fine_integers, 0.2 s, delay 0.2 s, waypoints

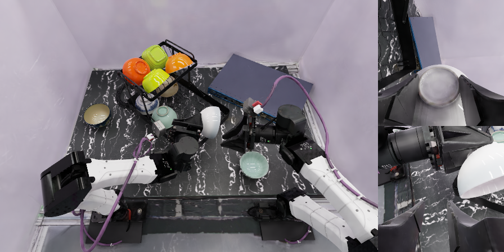R 184 -79 244, 19 96 -18, 94 -24 -25, 30. L 277 17 214, 99 -4 -13, 11 -27 96, 53. Camera -126 25 850, 51 2 -86, 0 -100 -2
18389,-7886,24367,-15995,-9975,-10791,3010,27733,1728,21350,15221,11153,13007,5306

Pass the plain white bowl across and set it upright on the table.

18789,-7886,26967,-14601,-9826,-11368,2950,25933,1930,24750,13160,11707,11563,3913
